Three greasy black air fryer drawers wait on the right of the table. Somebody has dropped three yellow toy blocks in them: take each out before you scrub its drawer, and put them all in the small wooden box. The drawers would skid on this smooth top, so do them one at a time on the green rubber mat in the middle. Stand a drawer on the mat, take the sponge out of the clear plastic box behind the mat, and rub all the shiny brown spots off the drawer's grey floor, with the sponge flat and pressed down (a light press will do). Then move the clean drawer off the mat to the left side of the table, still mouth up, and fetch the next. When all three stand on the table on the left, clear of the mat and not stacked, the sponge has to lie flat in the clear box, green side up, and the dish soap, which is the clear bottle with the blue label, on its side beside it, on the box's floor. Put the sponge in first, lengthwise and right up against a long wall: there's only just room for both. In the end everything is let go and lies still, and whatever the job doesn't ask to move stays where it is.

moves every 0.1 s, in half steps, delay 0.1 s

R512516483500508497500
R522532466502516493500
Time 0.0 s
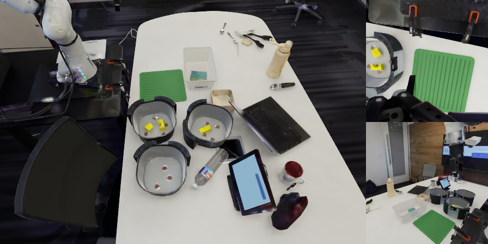C557 R422654514488596476477521595088e319577488

R535548448501524489488
R541560433502530486488
R547564426501534484491
R534548443499526488500
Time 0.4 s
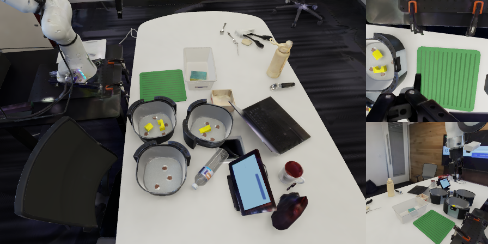C557 R426660508489597479487520597076e319577489

R534548443499526488493
R536548442500528487493
R541556433502532486493
R533546444501524489500
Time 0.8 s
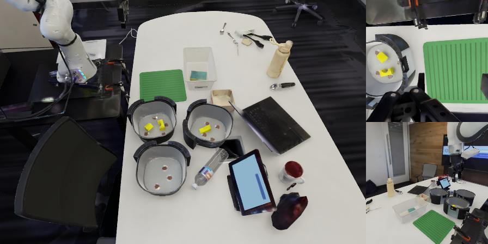C557 R431667500492598481501519598069e321576491

R530548441500526490494
R531552438500528487494
R535558430500532487495
R526546442500526490500
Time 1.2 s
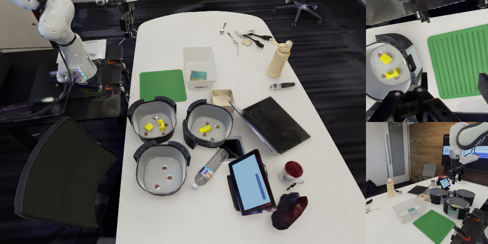C557 R436675491495599484516516597063e325574494

R524548439500526490495
R525552438501530489495
R526560429501534489495
R523566422501536489496
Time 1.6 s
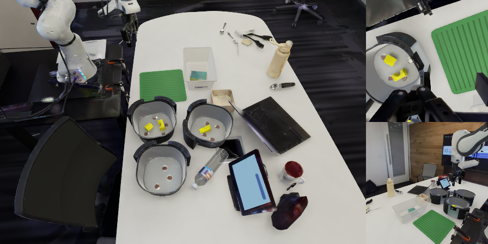C557 R439682484497599486528514595057e329572495

R520568419501536489495
R519568420504536489495
R515570418504536489500
R512570417504536489500
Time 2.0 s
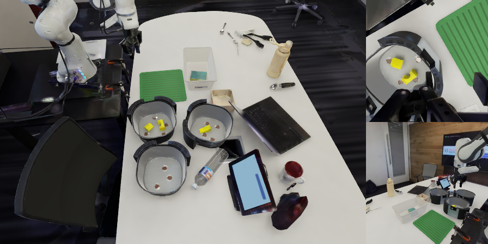C557 R442691473501599490545509589053e337570495

R510570419503536490500
R506570420504536492493
R502570420504536492493
R499570420505536491495
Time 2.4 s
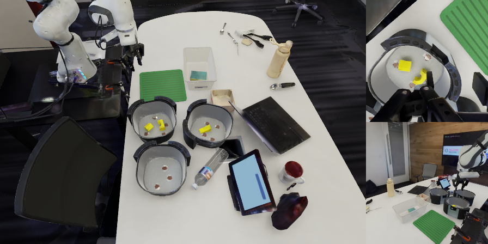C557 R443701462504600492560504580048e348568493

R495570418507536492500
R492570421507536492500
R490570422508538491500
R494550444506528495500
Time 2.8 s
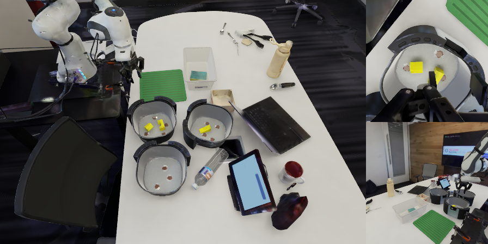C557 R442710451507600495573498569046e359567488

R493550442506526495500
R493550435506526495500
R490556425507528492500
R493546435506520495500
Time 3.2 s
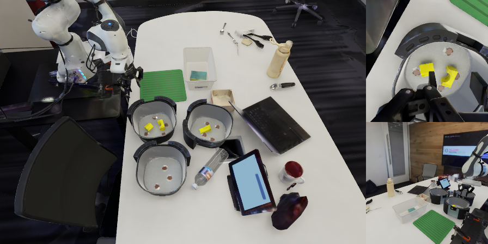C557 R439719442510599498583493555046e369568483

R490552435505520496500
R491554433505522496500
R488560426506526495500
R490550437503520498500
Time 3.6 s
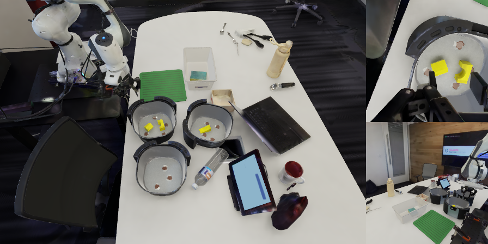C557 R436725435512599501589489544046e377570479

R488552436503518498500
R492552441503518498500
R493550442505516496500
R494546446505514496500
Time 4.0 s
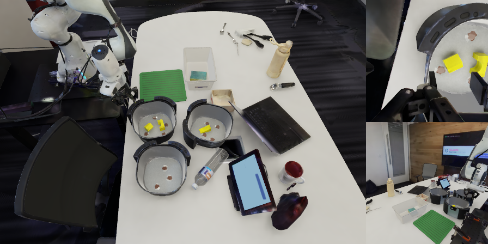C557 R433733426514599502593486533046e387574473

R496540452503512498500
R501528469502508496500
R506524478502506496500
R507520482
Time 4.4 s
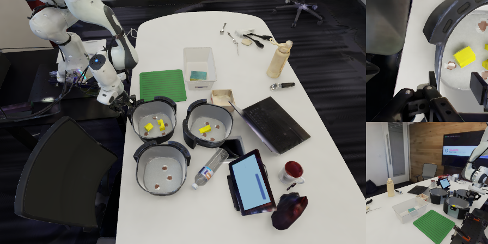C557 R431737422514599503595485527046e391577468

R507520482500504497500
R504520482
R504520482500504497500
R503520480
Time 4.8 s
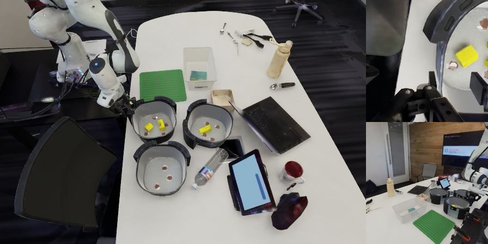C557 R431740421515599504596484525046e393579466

R503518480
R504514482
R505508486
R507504490
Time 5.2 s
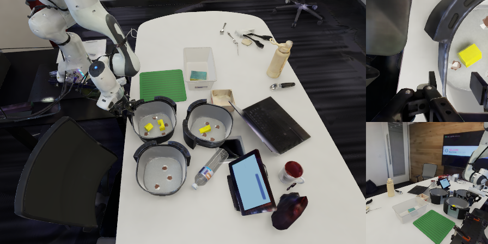C557 R430742419515599505596484524046e394581464

R505502491
R505500491
R505500491
R504502492
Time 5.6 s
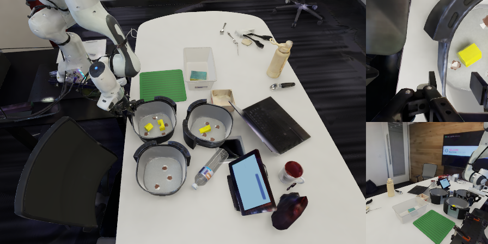C557 R431742419516599504596484524046e395581463

R502502493
R500502497
hold
hold
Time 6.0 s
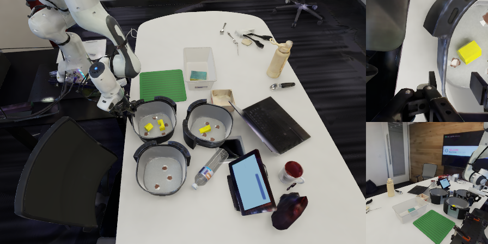C557 R431743418516599504596483524046e395582462

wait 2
R501518502500502500500
R502538503
R505566504
R507590502
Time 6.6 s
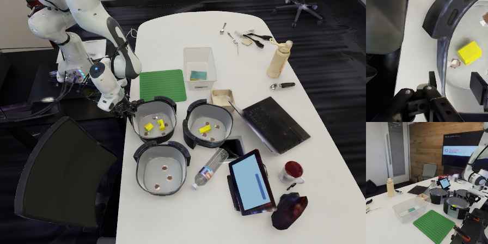C557 R432745419517599503596483524046e396583461

R507580500
R512588496
R516592495
R515572493
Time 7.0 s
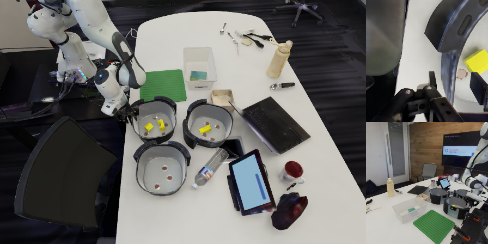C557 R432756420516599504596483523046e401591453

R514566492
R513558490
R510540490
R508524491
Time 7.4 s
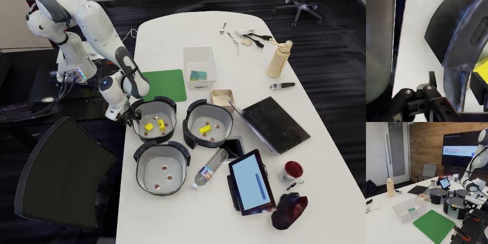C557 R434765421516599504596483523046e405600446

R505510491
R504502492
R502498493
R501498494
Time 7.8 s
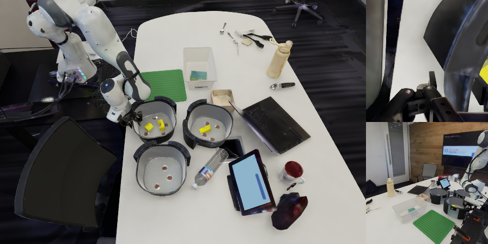C557 R434767420516599504596483523046e406603444

R499498496498500501460
R499498496500500500460
R499500498500500500460
R499500498500500500467
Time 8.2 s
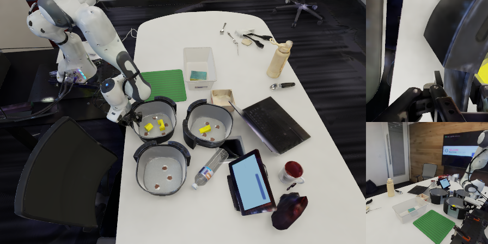C557 R435767419516599504596483523023e406603444

R500500500500500500476
R500500500500500500486
R500500500500500500494
R500500500500500500494
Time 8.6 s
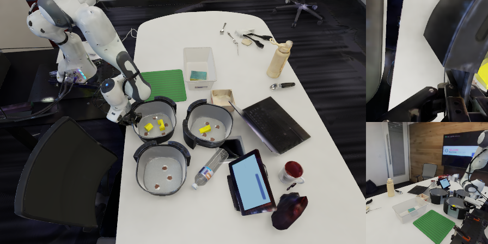C557 R435767419516599503596484523006e406602444

R500500500500500500494
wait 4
R500476500
R500452500
R500430500
R498410504
R501416512
R509426518504502495494
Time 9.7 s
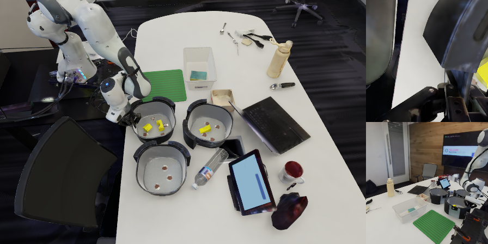C557 R433764417513599502596487525006e406600446

R513438523505502494494
R512450519507502492494
R512456516507504492494
R513458513505504494494
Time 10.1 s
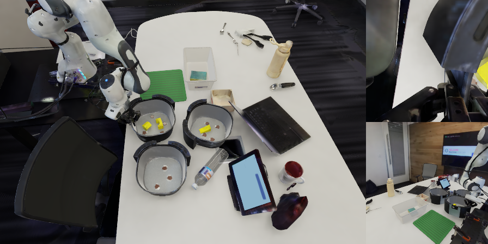C557 R433761418513599502596487525006e405596450

R513458507502502493494
R517462502501502494494
R519468498500500493494
R515478493
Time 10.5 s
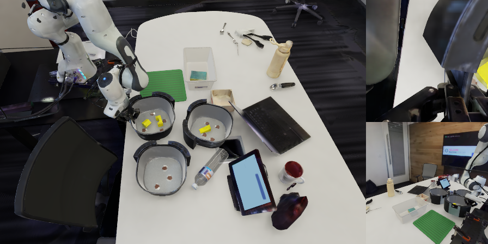C557 R433758420514599504596485523006e404594452

R508490491
R502500493
R499508496
R498510497
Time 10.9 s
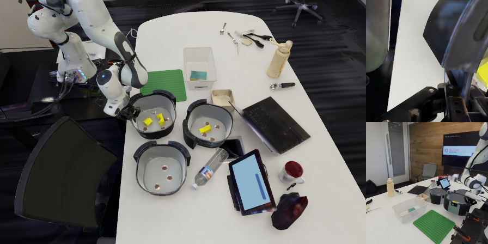C557 R435755420516599504596483524006e402591453

R499510496
R500510497
R500510497
R503508498
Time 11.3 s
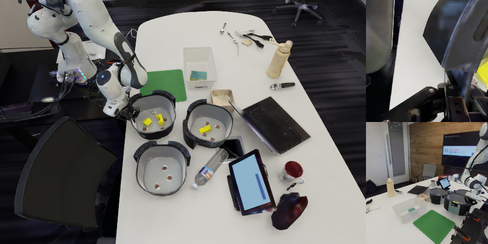C557 R434755420516599504596483523006e402591453

R506506498
R508504497
R509502495
R506500495
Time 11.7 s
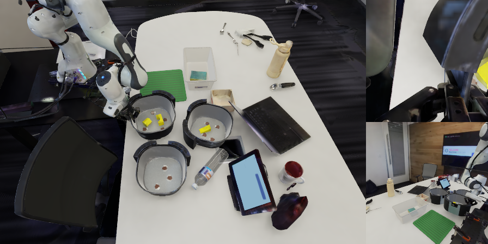C557 R434756420516599504596483523006e402592453

R502500496
hold
hold
hold
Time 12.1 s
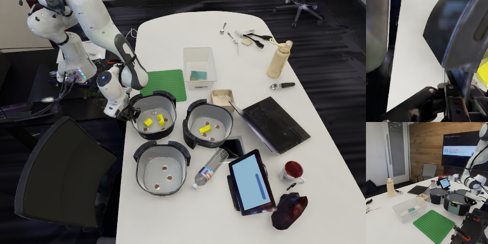C557 R435756419517598504596483523006e403592453

hold
R517498515500494503494
R536498530500486503494
R554496554500476503494
R563496572500470503494
R564496580500470503494
R556496586500468503494
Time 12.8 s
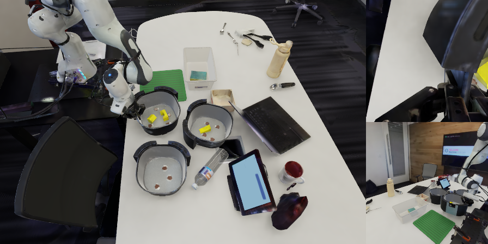C557 R442756426516598506592483535006e405592456

R546496589498466504494
R533496578498468504494
R522496584496466505494
R513496589496464505494
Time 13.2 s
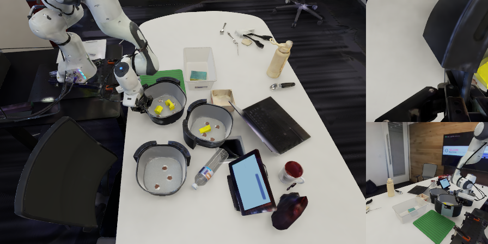C557 R451756438516598509584482550006e409592461

R506494584498466504494
R503494589498464504494
R500492591498460504494
R495490582497464502494
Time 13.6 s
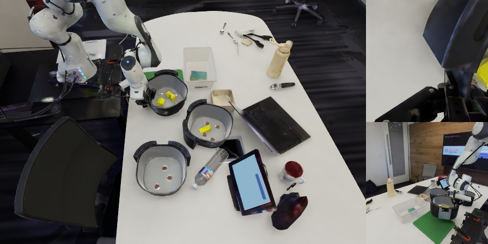C557 R454756450513599511575483564006e411592466

R492488587497462502494
R488486593498460501494
R486486584498462501494
R484486588498460501494
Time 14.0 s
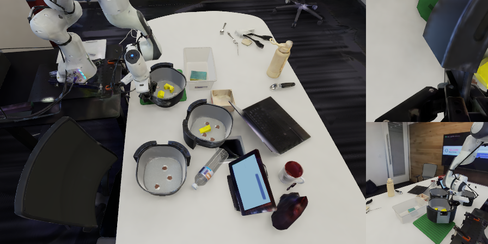C557 R455756463511599513563483576006e413592469

R484486591498458501494
R484484583498462501494
R483504579498464501494
R482524575498468501494
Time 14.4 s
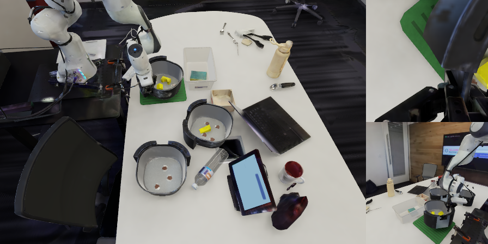C557 R455756475509599515549483586006e414592472

R482536552498476501494
R484546532500484503494
R485544514501492502494
R495538504
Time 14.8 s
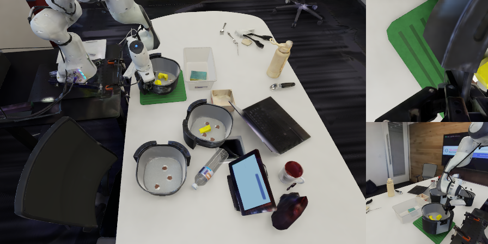C557 R453760483507599514539484591006e416595472

R502532503
R505528506
R504524512
R502524516
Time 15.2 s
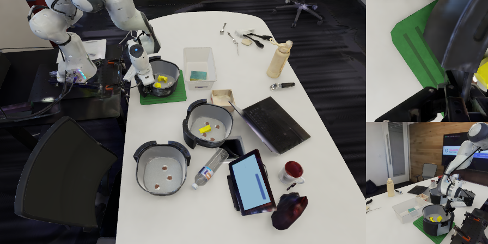C557 R452764481507599514539484591006e418600466

R501518517
R499514516
R499510516501496502530
R498506514501496502530
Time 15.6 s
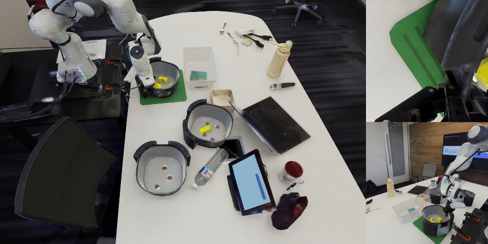C557 R453766481507599514539484591007e419602465

R498506514501496502529
R491508515501496502519
R487510513502496503510
R485510509
